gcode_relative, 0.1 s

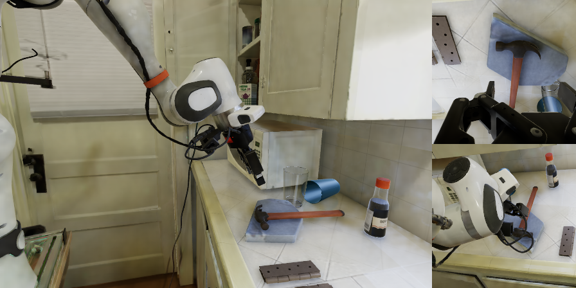R 599 -67 152, 39 -13 -91, 35 94 2, 88. Camera 236 -530 366, 44 88 -19, 89 -45 0

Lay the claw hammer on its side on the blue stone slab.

M2
